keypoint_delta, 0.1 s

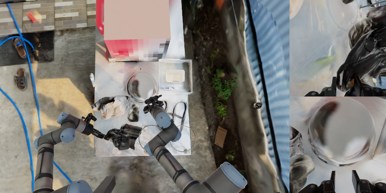R 43 1371 184, -20 89 42, 90 0 43, 32. L -263 1403 -34, 70 62 -36, 54 -79 -29, 34. Camera 1468, 0 99 17, 100 0 0

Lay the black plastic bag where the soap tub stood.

R499514499500501501499500501 L522509502483526510519474490
